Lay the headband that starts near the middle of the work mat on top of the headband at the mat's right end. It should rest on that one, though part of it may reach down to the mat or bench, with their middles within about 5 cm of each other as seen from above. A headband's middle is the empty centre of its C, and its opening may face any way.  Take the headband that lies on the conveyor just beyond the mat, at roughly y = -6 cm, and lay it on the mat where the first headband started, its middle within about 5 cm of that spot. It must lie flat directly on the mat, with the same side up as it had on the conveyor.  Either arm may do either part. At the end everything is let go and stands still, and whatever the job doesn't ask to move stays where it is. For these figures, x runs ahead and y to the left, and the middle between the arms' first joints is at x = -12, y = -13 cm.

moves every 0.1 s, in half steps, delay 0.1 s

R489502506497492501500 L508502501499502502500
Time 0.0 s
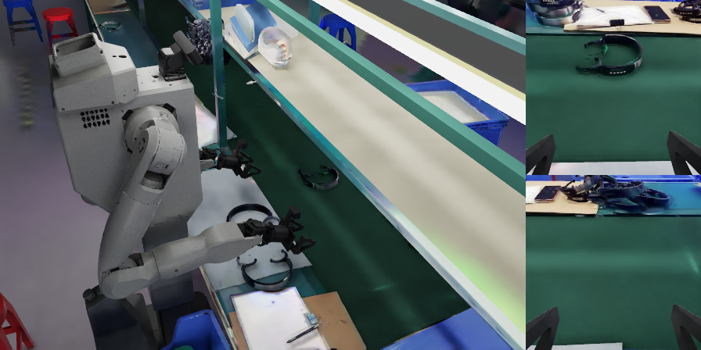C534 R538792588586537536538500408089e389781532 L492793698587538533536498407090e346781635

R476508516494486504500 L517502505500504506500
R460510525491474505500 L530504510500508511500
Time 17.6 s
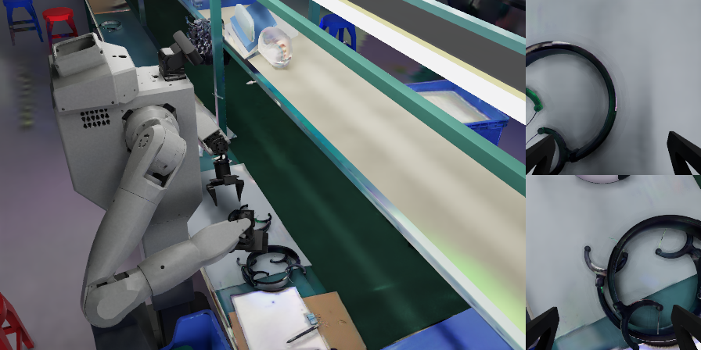C534 R486794572503585552600499495089e394762487 L466799642515588455406499465089e390729749

hold
hold
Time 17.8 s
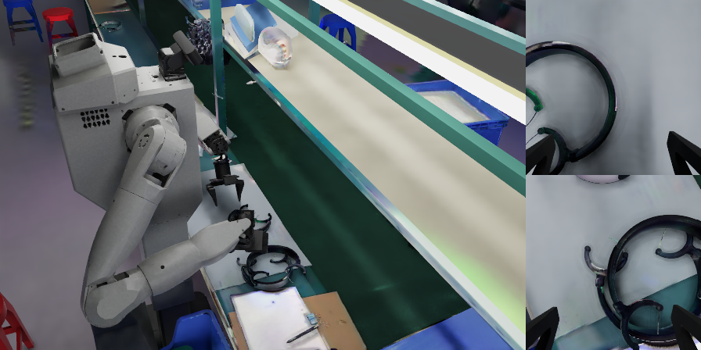C534 R486794572503585552600499495089e394762487 L466799642515588455406499465089e390729749

done
